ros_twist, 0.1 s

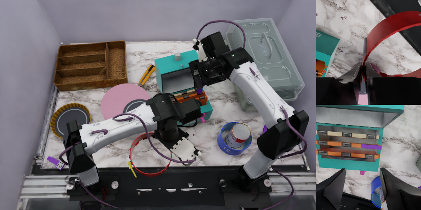R 344 -137 223, 45 21 -87, 37 -93 -3, 57. L 123 11 190, -12 -15 -98, -68 73 -3, 4. Camera -156 38 956, 48 0 -88, -1 -100 -1

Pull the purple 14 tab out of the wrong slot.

right_twist: {linear: {x: 0.000, y: 0.000, z: 0.000}, angular: {x: 0.00, y: 0.00, z: 0.00}}
right_gripper: {position: 0.058}
left_twist: {linear: {x: 0.014, y: -0.117, z: -0.077}, angular: {x: 0.07, y: 0.02, z: -0.33}}
left_gripper: {position: 0.000}
